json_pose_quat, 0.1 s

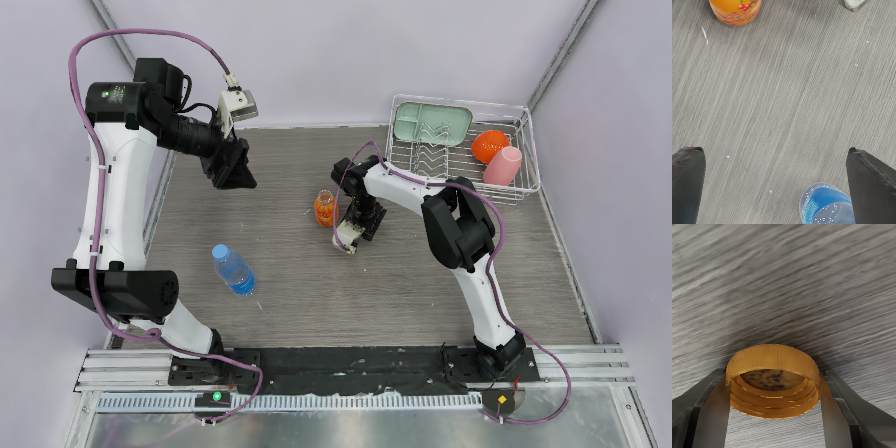R 376 -57 15, -2 -1 -100, 47 88 -2, 39. L 311 192 333, 24 -71 -66, -92 -39 8, 61. Camera -115 16 852, 50 2 -87, -1 -100 -2
{"right": {"position": [0.376, -0.057, 0.015], "rotation": [0.009, -0.243, -0.970, 0.009], "gripper": 0.039}, "left": {"position": [0.311, 0.192, 0.333], "rotation": [0.257, 0.768, -0.491, 0.322], "gripper": 0.061}}

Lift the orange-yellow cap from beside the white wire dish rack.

{"right": {"position": [0.374, -0.057, 0.043], "rotation": [0.014, -0.250, -0.968, -0.001], "gripper": 0.028}, "left": {"position": [0.304, 0.177, 0.323], "rotation": [0.300, 0.778, -0.468, 0.293], "gripper": 0.062}}
